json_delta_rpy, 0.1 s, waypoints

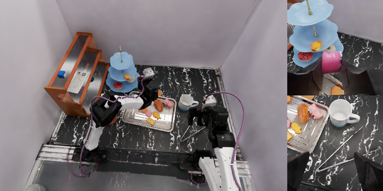R 215 -271 207, 82 18 -53, 22 -98 0, 91. L 454 54 195, 90 44 -3, 44 -90 -1, 31. Camera -198 8 973, 56 2 -83, 7 -100 2

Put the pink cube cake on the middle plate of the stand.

{"right": {"position": {"x": -0.4, "y": -0.2, "z": 0.2}, "rotation": {"roll": -0.2, "pitch": 0.0, "yaw": -0.1}, "grip": 1.00}, "left": {"position": {"x": 29.0, "y": 24.4, "z": -15.2}, "rotation": {"roll": 1.0, "pitch": 0.0, "yaw": 10.6}, "grip": 0.29}}
